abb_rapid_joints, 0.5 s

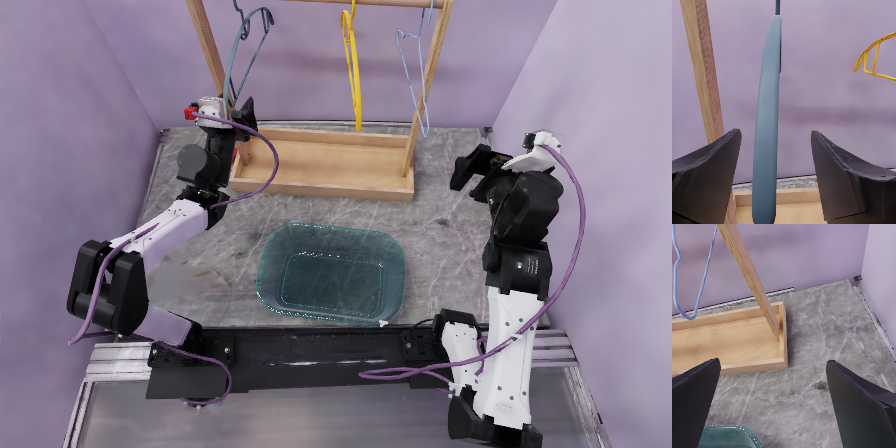R joints -13 40 64 -31 -6 13, 253 -331 393, 99 -10 -11, -13 -97 -22, 87. L joints -21 84 55 54 -10 4, 447 166 394, 89 -17 43, -19 -98 1, 59. Camera -195 -33 940, 51 -2 -86, -3 -100 1
T_ROB_R: MoveAbsJ [-13.0,40.2,64.4,-30.9,-6.4,12.9], vmax, fine, tool0;
T_ROB_R: g_MoveTo 87.2;
T_ROB_L: MoveAbsJ [-21.1,83.8,54.7,54.4,-9.9,3.8], vmax, fine, tool0;
T_ROB_L: g_MoveTo 59.2;

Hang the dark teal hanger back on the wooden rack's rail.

T_ROB_L: MoveAbsJ [-22.8,75.0,50.7,45.8,-11.7,4.0], vmax, fine, tool0;
T_ROB_L: g_MoveTo 59.8;
